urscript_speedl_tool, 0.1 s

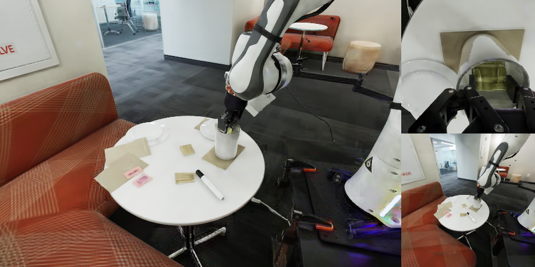R 101 457 683, -13 99 10, -62 0 -78, 43. Camera 566, 0 57 82, 100 -1 0

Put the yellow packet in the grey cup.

speedl(in_tool([-0.004, 0.000, -0.002, 0.00, 0.00, 0.00]), a=5)
rq_move(246)
